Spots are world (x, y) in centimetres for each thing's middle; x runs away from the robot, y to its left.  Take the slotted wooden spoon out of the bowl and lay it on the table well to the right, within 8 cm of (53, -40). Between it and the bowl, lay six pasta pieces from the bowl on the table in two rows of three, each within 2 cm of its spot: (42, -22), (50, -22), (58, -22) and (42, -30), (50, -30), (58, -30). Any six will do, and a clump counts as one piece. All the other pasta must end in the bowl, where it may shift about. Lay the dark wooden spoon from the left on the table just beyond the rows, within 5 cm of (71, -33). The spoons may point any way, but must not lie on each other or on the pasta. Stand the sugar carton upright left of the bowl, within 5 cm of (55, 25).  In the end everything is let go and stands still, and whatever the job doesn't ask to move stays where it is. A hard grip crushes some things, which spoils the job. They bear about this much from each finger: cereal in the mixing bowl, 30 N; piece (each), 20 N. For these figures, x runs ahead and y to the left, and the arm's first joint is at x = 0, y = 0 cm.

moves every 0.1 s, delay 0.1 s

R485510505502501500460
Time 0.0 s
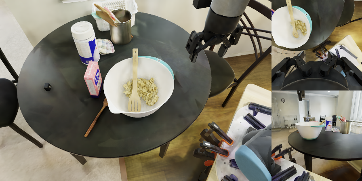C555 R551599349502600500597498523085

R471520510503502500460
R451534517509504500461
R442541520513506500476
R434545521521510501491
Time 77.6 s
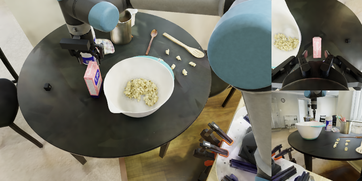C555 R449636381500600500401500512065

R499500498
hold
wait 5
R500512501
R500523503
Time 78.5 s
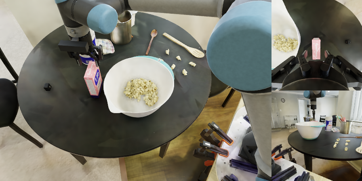C555 R448637380500600500401500512065

R500532502
R500532502
R501529501
R501526501
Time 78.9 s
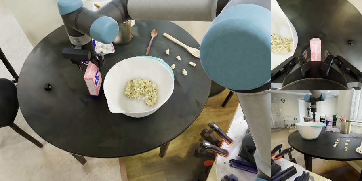C555 R448647381500600500401500512065

R501516500
R501508500
R502501500500499500460
R502500500500499500460
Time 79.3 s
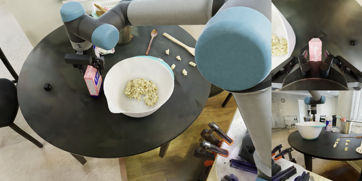C555 R447652381500600500401500512065

R501499501500500500460
R500496501500500500460
R500496501500500500466
R500497501500500500471
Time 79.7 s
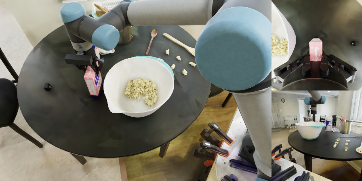C555 R448652381500600500401500511029

R500497501500500500472
R500497501500500500471
R499498501
R499498502
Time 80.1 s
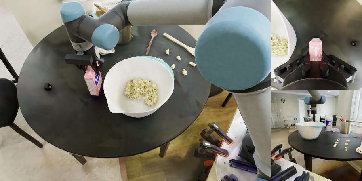C555 R448652381500600500401500511029

R499498501
hold
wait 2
R500490500
R500480500
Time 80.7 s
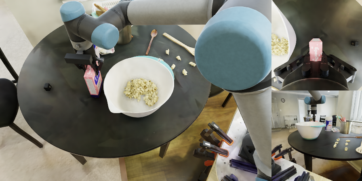C555 R448651381500600500401500511029

R500472500
R500470500
R500479500
R499488500
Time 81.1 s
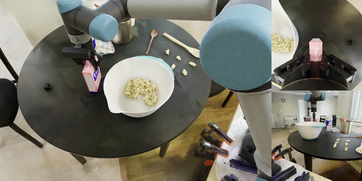C555 R448643381501600500401501511029

R499496500
R499497500
R500498500
R500497500
R500498500
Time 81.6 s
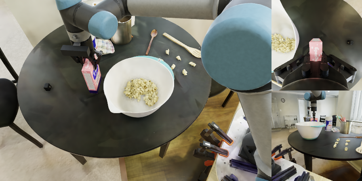C555 R448642381500600500401500511029

hold
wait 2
R502497480
R503494461
R505492439
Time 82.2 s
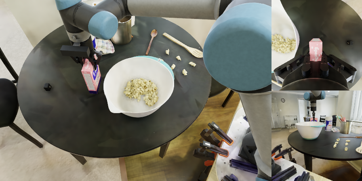C555 R448641378500600500401500511029

R505492433
R507495428
R508497428
R512503429
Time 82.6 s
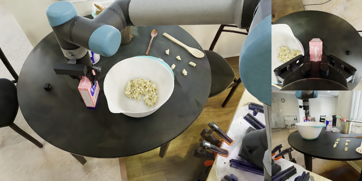C555 R450638354500600500401500511029

R515508430
R520520440
R524529450
R522531473
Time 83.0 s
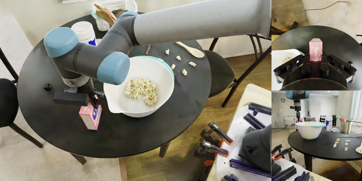C555 R455642330500600500401500511029

R517526488
R507514500
R504507499
R500502500500500500515
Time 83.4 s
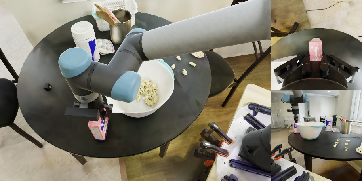C555 R461650325500600500401500511029

R501503500500500500515
R500502500500500500515
R501502500500500500510
R501502500
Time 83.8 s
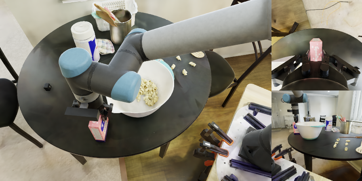C555 R460650325500600500401500511044

hold
hold
hold
R500485500
R500468500
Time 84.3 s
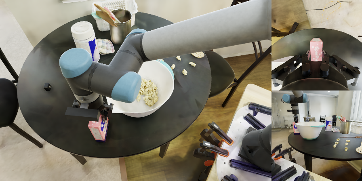C555 R461650325500600500401500511044

R500448500
R500441500
R499442500
R499448501
